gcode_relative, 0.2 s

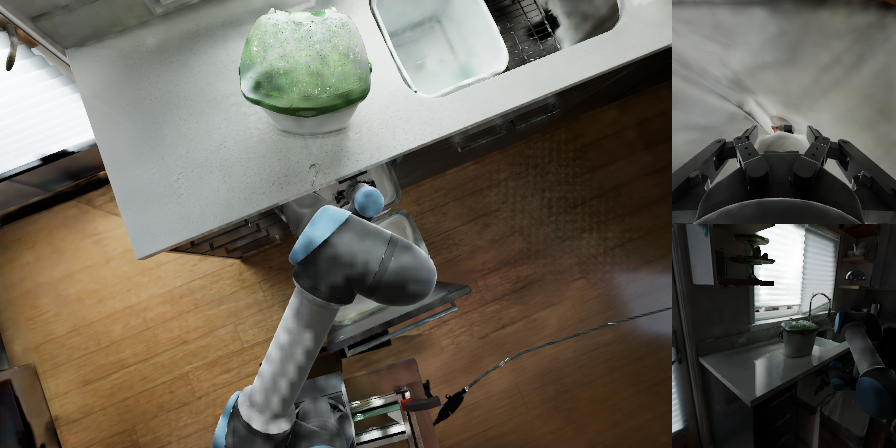R 612 -246 -265, 37 5 -93, 15 -99 1, 75. Camera 360 -129 919, 12 -3 -99, -25 -97 0

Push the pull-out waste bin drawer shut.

G91 G1 X-42.7 Y-20.5 Z55.6 A1.0 B-2.3 C0.0 S74.7
